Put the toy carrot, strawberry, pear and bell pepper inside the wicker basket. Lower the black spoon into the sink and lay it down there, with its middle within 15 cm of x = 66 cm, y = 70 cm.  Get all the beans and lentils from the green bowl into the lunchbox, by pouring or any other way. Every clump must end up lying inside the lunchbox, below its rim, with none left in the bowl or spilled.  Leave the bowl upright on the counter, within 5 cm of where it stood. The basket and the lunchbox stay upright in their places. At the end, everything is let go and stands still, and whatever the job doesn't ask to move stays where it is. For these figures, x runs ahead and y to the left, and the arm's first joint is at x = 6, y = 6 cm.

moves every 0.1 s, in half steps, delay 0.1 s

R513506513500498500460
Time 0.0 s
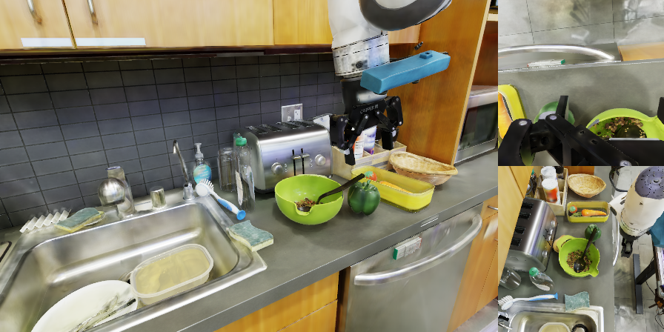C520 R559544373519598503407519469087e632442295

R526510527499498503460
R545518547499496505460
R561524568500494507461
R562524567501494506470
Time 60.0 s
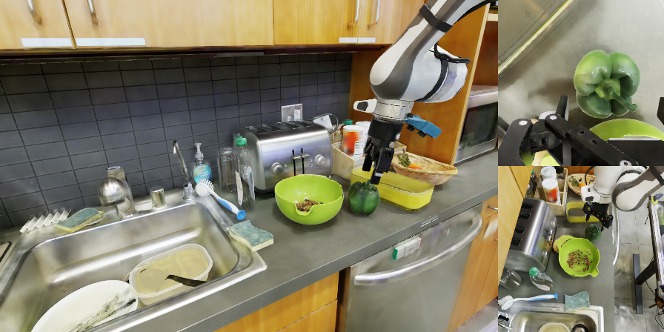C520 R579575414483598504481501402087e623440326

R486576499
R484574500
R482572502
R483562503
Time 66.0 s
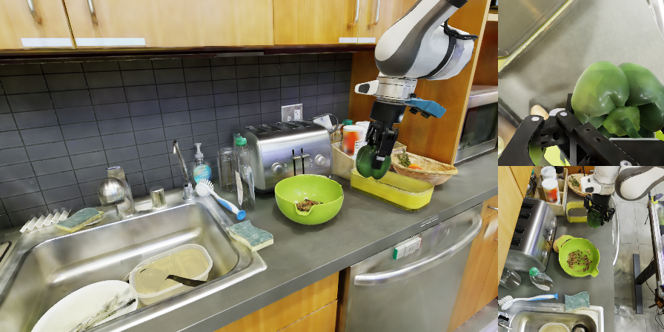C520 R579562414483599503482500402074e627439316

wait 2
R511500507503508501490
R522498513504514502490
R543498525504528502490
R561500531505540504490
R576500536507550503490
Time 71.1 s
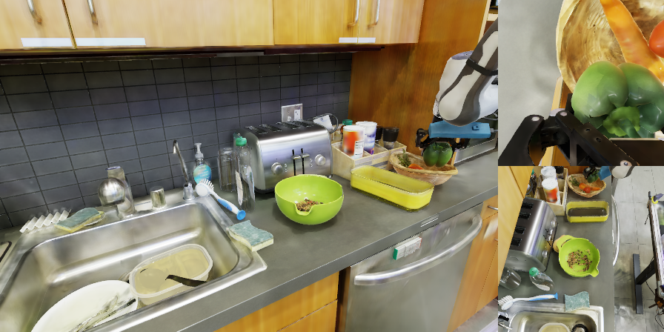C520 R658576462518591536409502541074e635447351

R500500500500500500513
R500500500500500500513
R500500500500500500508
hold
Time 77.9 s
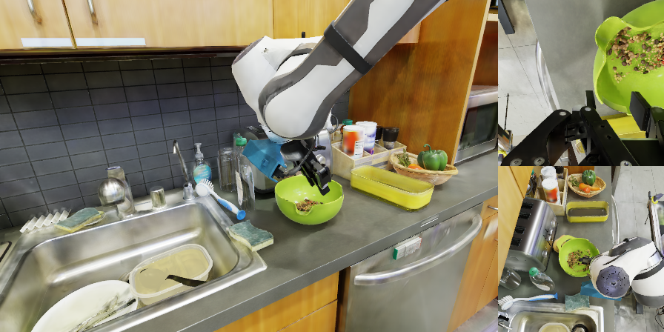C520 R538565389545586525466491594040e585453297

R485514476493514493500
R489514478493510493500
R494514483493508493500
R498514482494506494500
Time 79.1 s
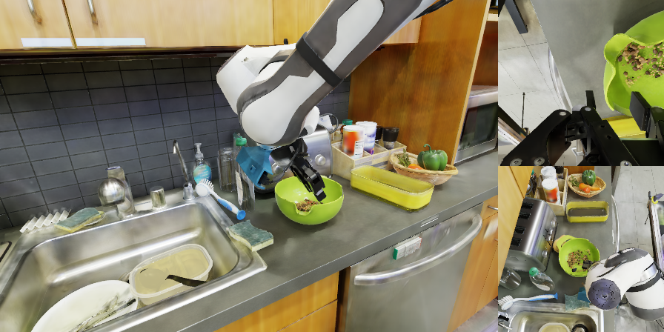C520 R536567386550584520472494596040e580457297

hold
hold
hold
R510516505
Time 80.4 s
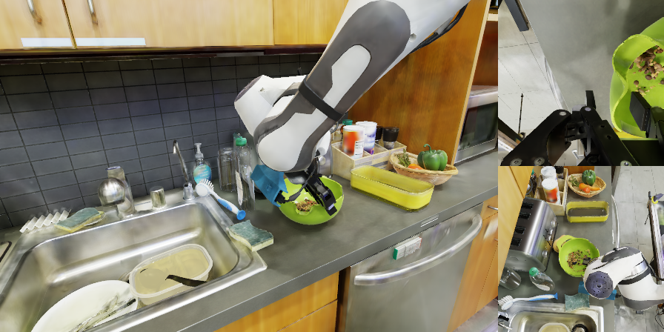C520 R545579390552584518472497596040e575460298

R502514503
R499512503
R499512503
R499512503
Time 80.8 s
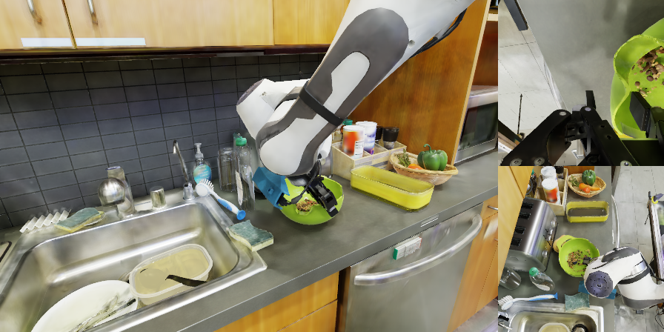C520 R545580390551584518472496596040e575461298

R501510502502498503460
R502506499501500502460
R501502497501500502462
R499500498501500502472
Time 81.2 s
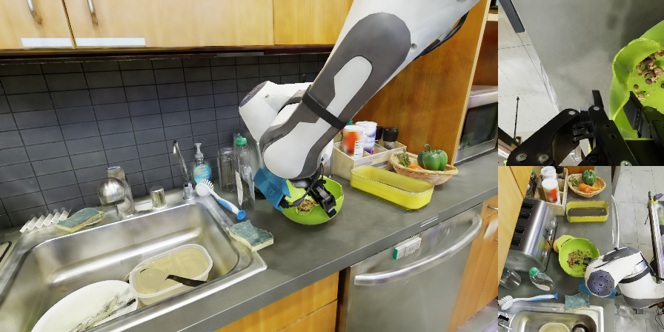C520 R545581391550584520471495596018e575461298

R498498497500500500482
R500498496500500500492
R498498497500500500495
R498498497500500500495
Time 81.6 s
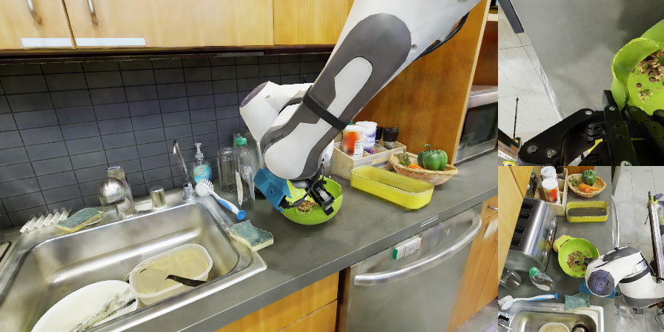C520 R545581391550584520471495596005e575461298

R498498497500500500495
R498498497
hold
hold
hold
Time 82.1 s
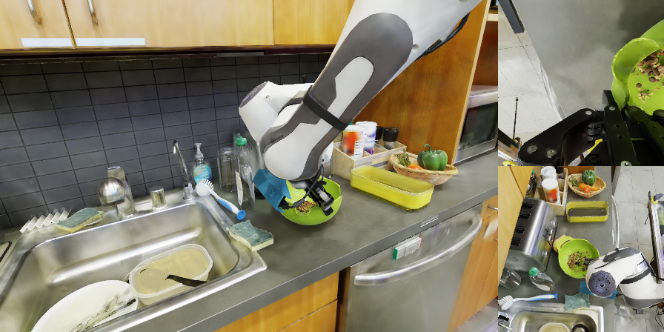C520 R545581390550584520471495595005e575461297

R503490501
R503484501
R503472501
R503460501
R504444500
R506434499
R506446499
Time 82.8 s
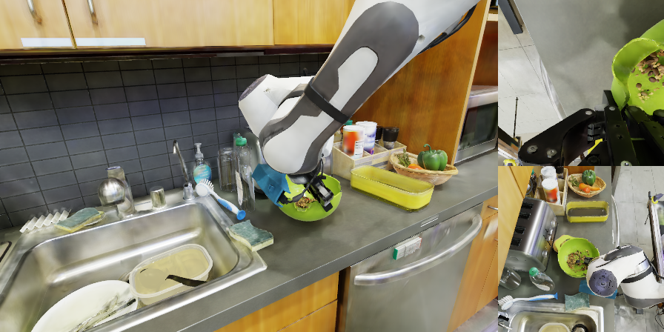C520 R544577390549585520472493596005e577460296

R505460501
R507474503
R508480505
R508482505
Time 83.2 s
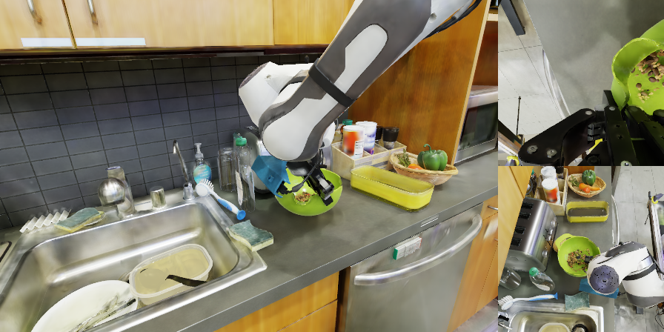C520 R544574390548585519472494596005e579458296

R509482506
R505484504
R499488503
R497492502
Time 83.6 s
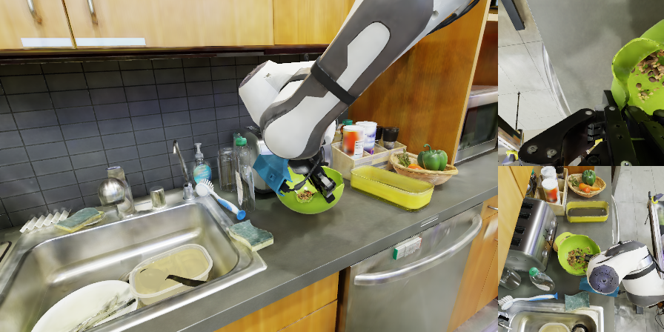C520 R546572390550584520471495596005e580457296

R496496500
hold
hold
hold
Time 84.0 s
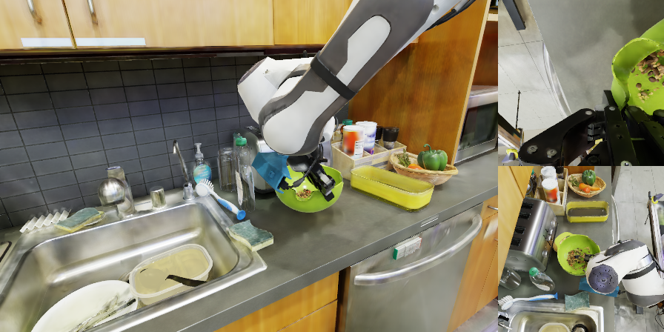C520 R545571390550584520471495596005e581456297

hold
R521492508500498507496
R542482512498496513495
R565474519496492524496
R579476518492488533496
R572490510489486532496
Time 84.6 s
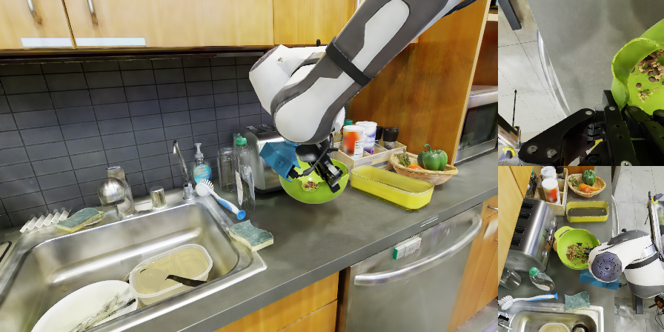C520 R552565394545587521471492595005e587453296

R572498507487484536496
R573498512488484538496
R565494514492484537496
R567488518494484544495
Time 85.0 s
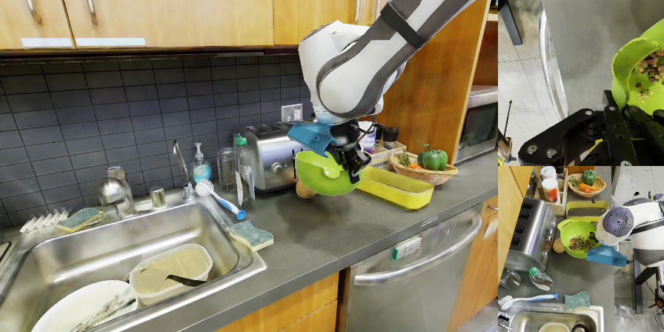C520 R564563396529594515467495594005e601446295

R569484521497484549496
R552484520501488539496
R557480524502488541496
R558476526502488546496
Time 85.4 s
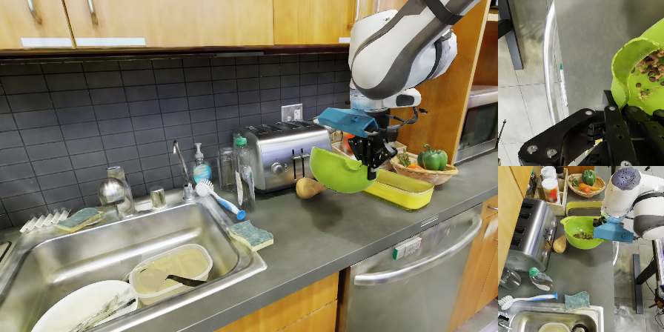C520 R574563398510599509464495593005e611444295

R562476525502488553496
R567478529501488556496
R565480530500492558496
R558482530499494557496
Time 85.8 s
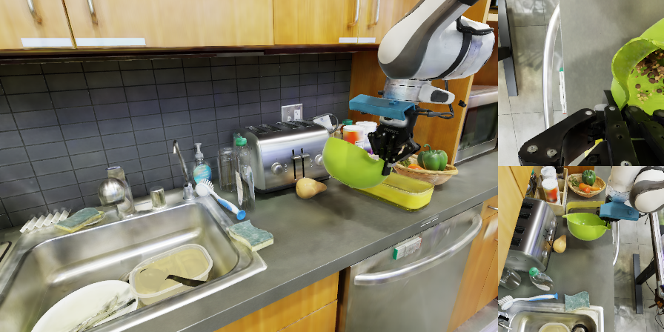C520 R585562401484599503462491592005e619442297

R549484531497496556496
R543484532494496555496
R538484535492498556495
R536480544492500556496
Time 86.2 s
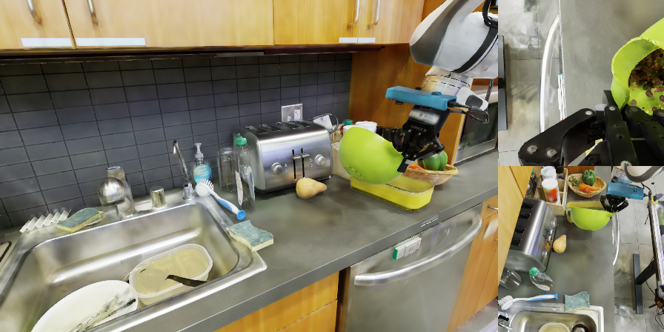C520 R594562403460591497464487592005e625440303

R532480548493500554496
R533480550494502551496
R529482548496502547496
R524484544496502543496
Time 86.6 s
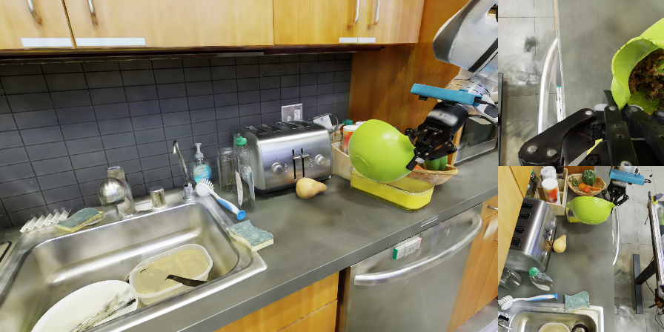C520 R600561405439579490467487593005e629439315

R521484541496502540496
R517484539498502539496
R514484538500502538496
R516484537500504538496
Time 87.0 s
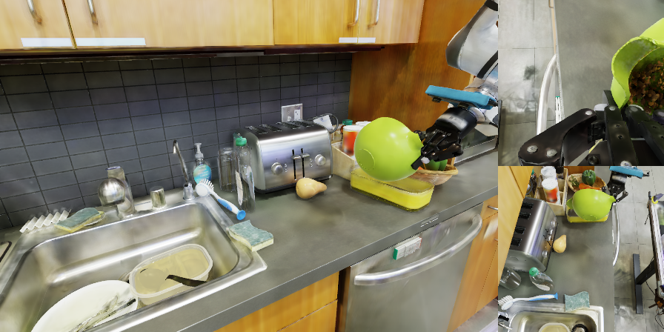C520 R603561407427567485469487594005e631440327

R515482536500504535496
R514482534502504534496
R512480535503504531495
R511478533503504531496
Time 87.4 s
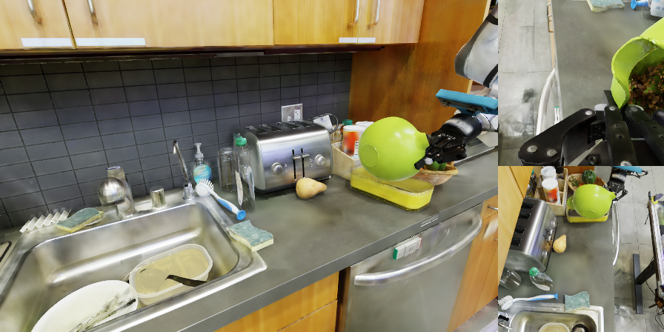C520 R606562408418555482471488595005e633442338

R511478533503506531496
R513476532503506531496
R513478532503506531496
R513478532503506531496
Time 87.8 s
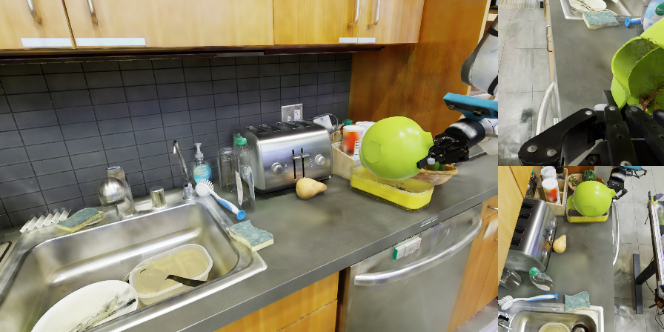C520 R608561409412543480473489596005e636445346

R514478534501506532496
R515478533501506532496
R515478533502506534496
R515478533502508534496
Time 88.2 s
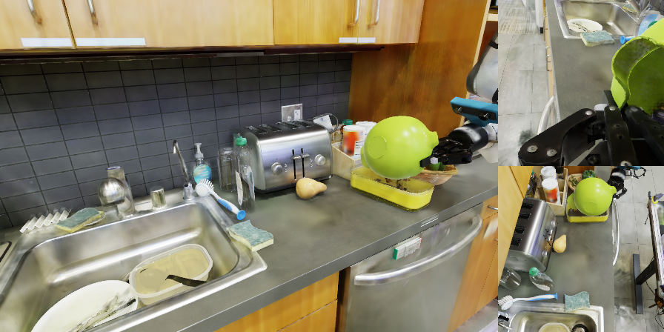C520 R610560409407530479475490596005e639449355

R515476533500508538496
R517474532499508540496
R517474532498508539496
R515476533500508538496
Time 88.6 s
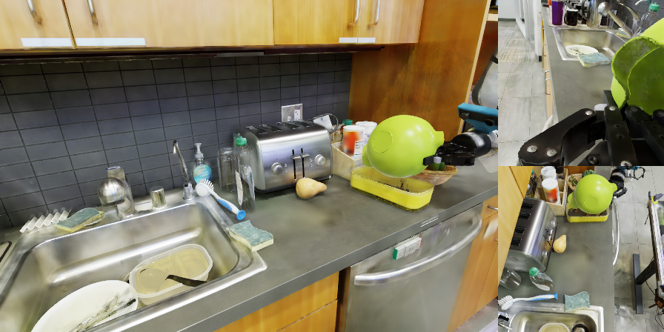C520 R612559410403514478477492597005e643455363

R511480533504508526496
R504480530509508518496
R499480529509506511496
R496474528511506507496
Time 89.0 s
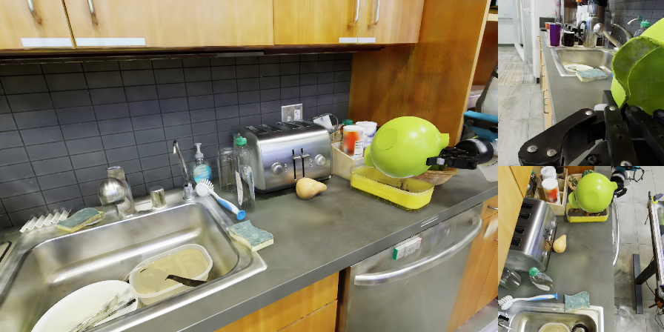C520 R614560411402504479478493597005e646460368

R495472526511506507496
R495474526510508505496
R497478518509506504496
R499484510507506503496
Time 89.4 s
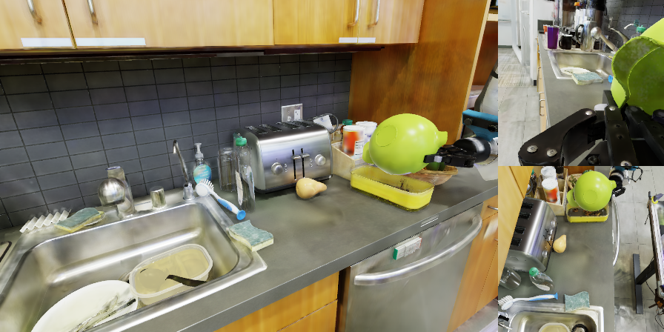C520 R614558414402503480480490597005e646460368

R499488503
R497492499
R495496496
R494498494
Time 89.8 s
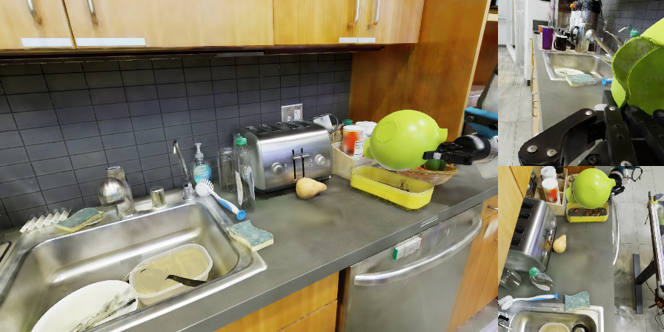C520 R614556415402502482482487597005e647460368

R494500494
R497502495
R499502498
R500504500
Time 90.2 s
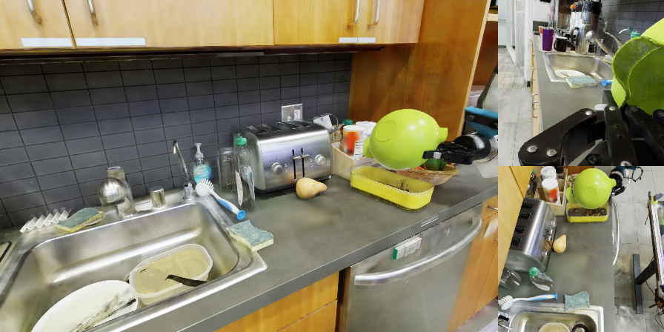C520 R613556414402501482482488598005e647459367

R501504502
R501504502
R501504502
R501504502
R501504502
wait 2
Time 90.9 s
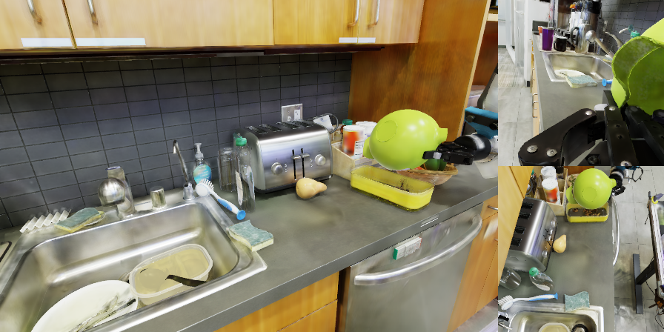C520 R614556414402502482482488598005e647459367

hold
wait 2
R495492499503498493495
R491484496503498486495
R481468493507498477495
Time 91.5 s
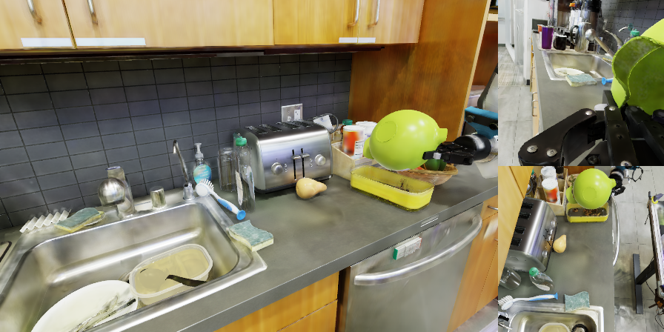C520 R614556414402504482482487597005e646458365

R474456488509498469495
R465446481512498458495
R460444473512498451495
R458454465513498445495
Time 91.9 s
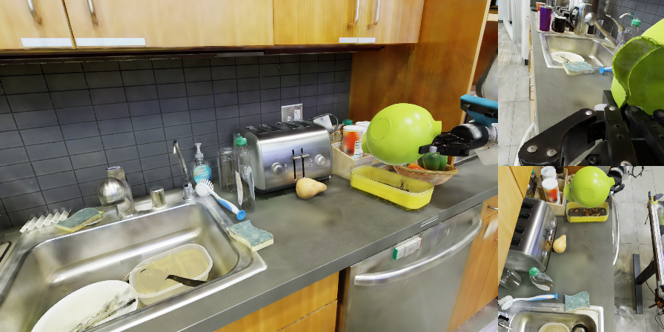C520 R610551415403520484480483597005e641450354

R454464460514498442495
R452478456514498442495
R451488458514498442495
R452492459514498442495
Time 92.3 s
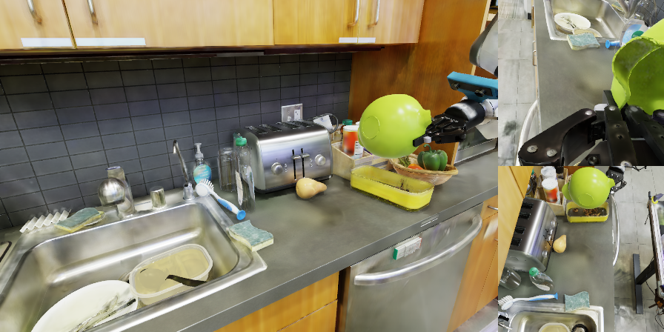C520 R603547412413547487475481595005e633441332

R455494462514498442495
R460492466517500443495
R462490469517500443495
R462490469517500443495
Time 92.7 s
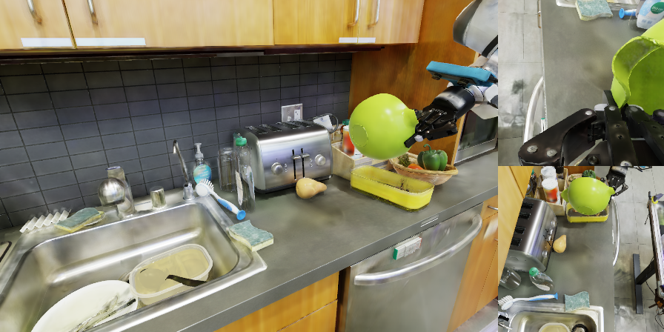C520 R596546408428569491470481594005e627439312

R461490470517502443495
R456496471517502443495
R452500471516504441495
R444510469516506441495
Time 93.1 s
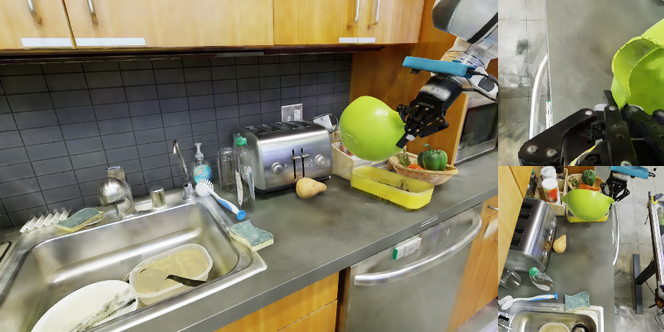C520 R589546404450586497466483592005e622442296

R436516469516506441495
R429524468513508445495
R426528468513508448496
R443520479510508459495
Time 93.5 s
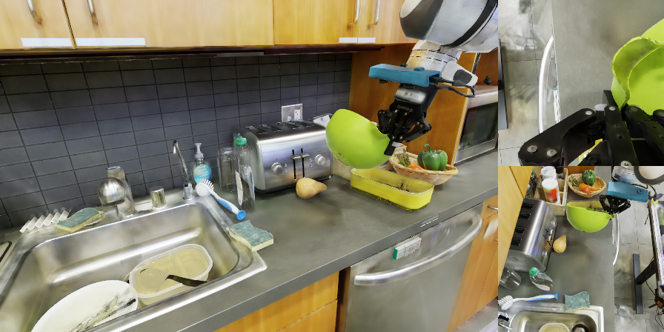C520 R578550398475597504466487593005e617446285

R439522481509508462495
R433522482511508460495
R439518488508506467495
R426518487508506463495
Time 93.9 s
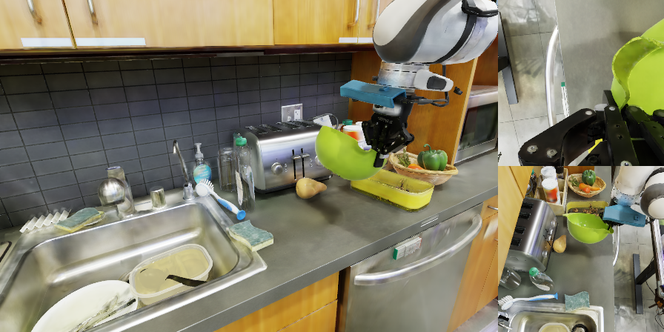C520 R571555393495599510468489594005e612449281

R418518489507506461495
R424514495505504466495
R413518488504504467495
R405520483501506464495
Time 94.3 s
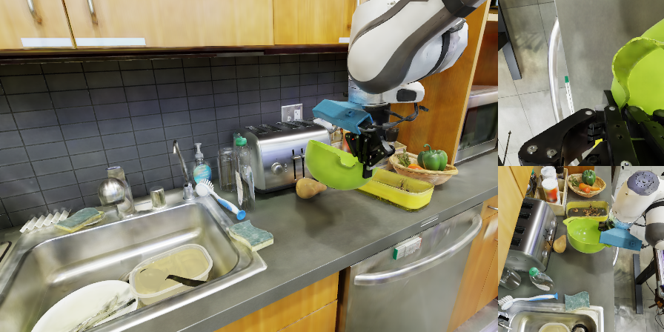C520 R564560390514598516470489595005e605450281

R412514483500506469495
R403518479499506468495
R398518475501508467495e432496581
R411510481498506473495
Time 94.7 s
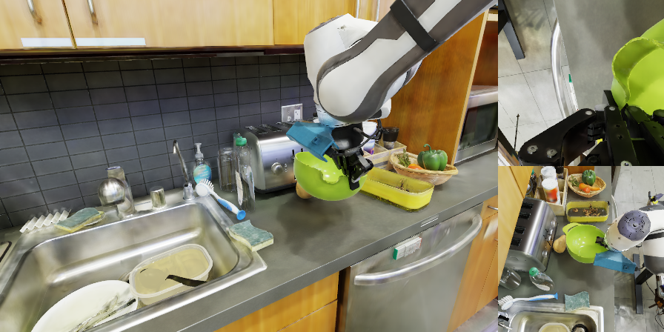C520 R556565386534592519473491596005e596452285

R409518481497504476495
R412520483496504479495
R423510489498504485495
R431512491498502489495
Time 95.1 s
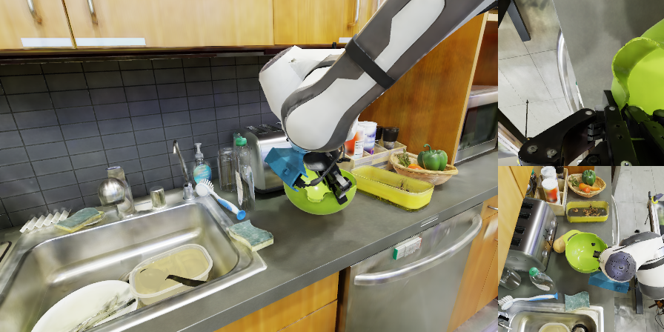C520 R549573383546587517475494597005e586455290

R439508495500500493495
R444508497500498493495
R449504496
R451500497
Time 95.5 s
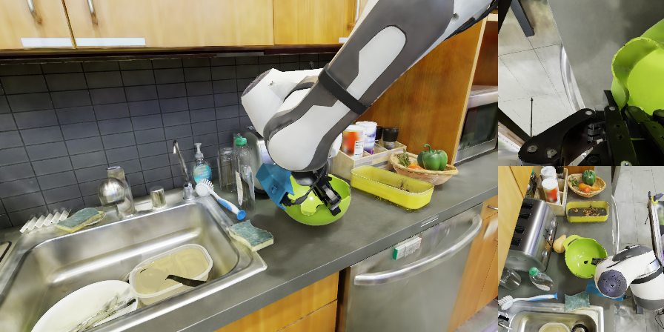C520 R546578382551584517476495597005e580459293

R451496497
R450496495
R450494495
R449496496497498507496
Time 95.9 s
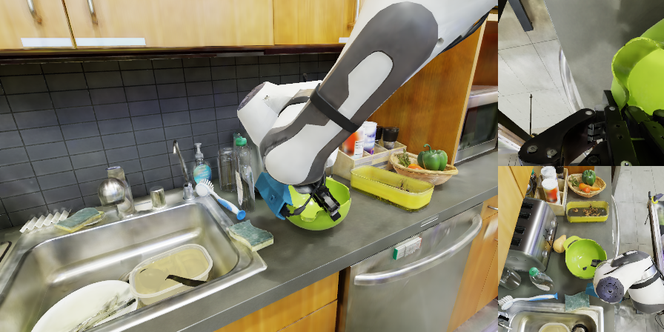C520 R547581382553583518476495597005e577461293

R447496497497498507496
R447500495497498507495
R449498494497496507495
R451496492495496508495
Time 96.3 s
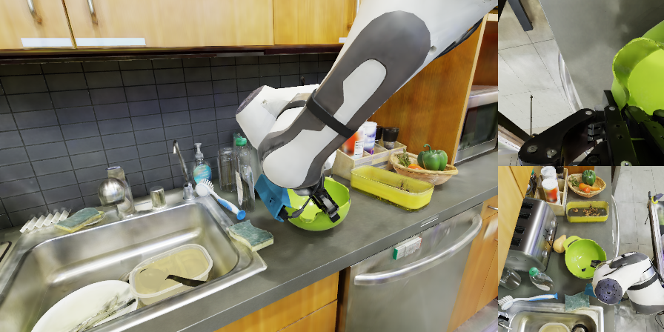C520 R547582383554582518477494597005e576462293

R451496492495496508495
R451496492495496508495
R451496492495496508495
R453496491495496508495
R453496491495496508495
R453496491495496508495
R453488491495494508495
R454478493495494508495
R459478494495486508495
R465478496495478508495
R473478502495466508495
R482480504495456508495
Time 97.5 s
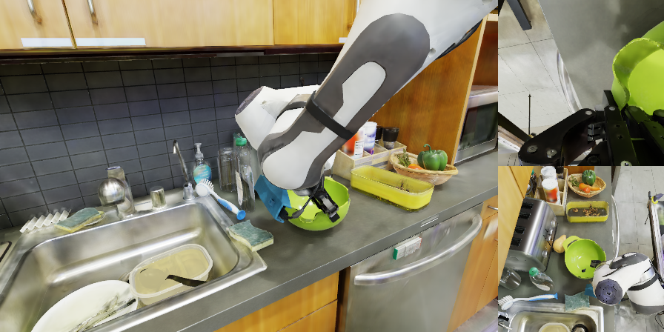C520 R547582384553582520473494596005e576462292

R489482509494448509495
R495482508491442508495
R496484509491438508495
R493486507489440509495
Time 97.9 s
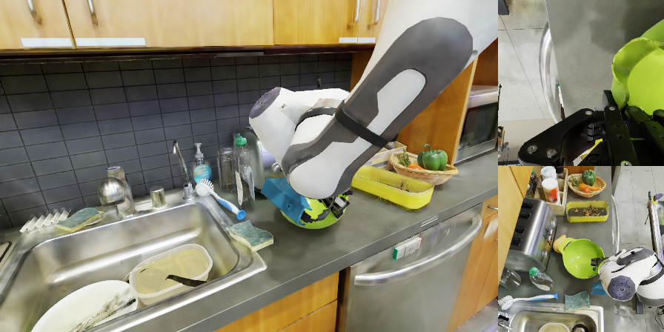C520 R551581388549581533452493587005e580460289

R485488498487452510495
R479492496487458510495
R473492498488462507495e543464521
R469492500488462507495e539468521
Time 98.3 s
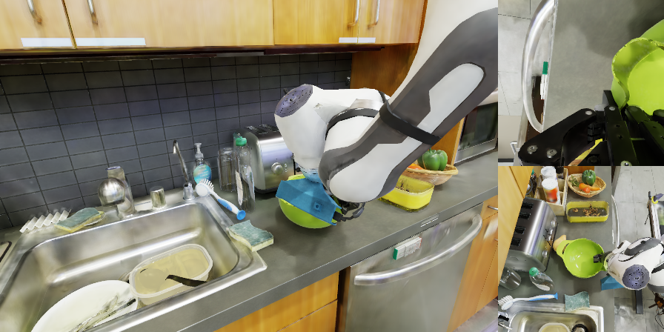C520 R555581390541582540437494577005e585457288

R466490498491470508495
R467490499493470507495
R465490500493468507495
R464490499493472507495
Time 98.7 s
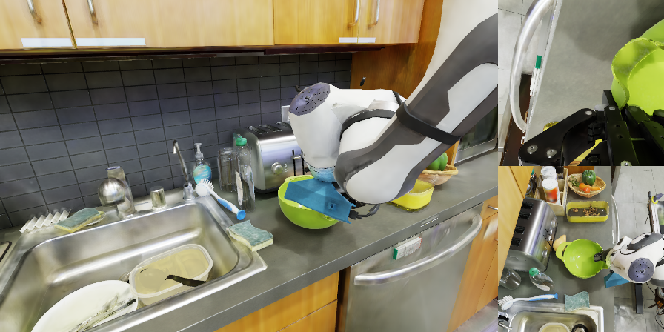C520 R557581392537582544429495570005e587456287

R463492497493476507495
R462492495491478508495
R458492493491482508495
R457492491491484508495
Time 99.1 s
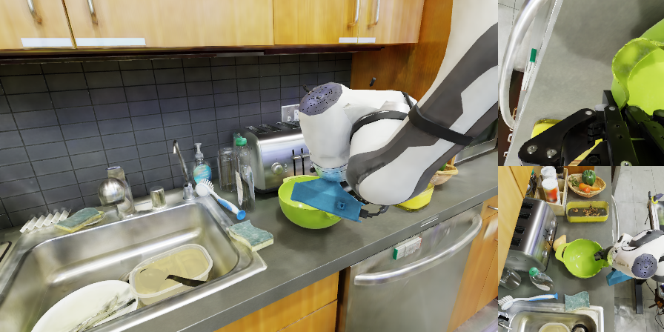C520 R558581393535582546425495566005e588455287

R456492489493486507495
R453492489493486507495
R453490489493488507495
R459492490493490507495
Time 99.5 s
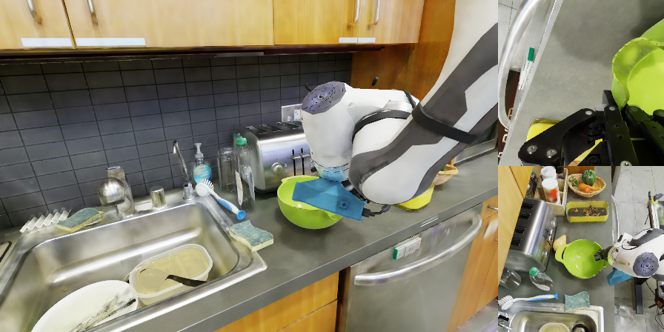C520 R556580393532582547422495563005e589454288

R470494493493494504495
R481496495495498503495
R492498498
R498500501
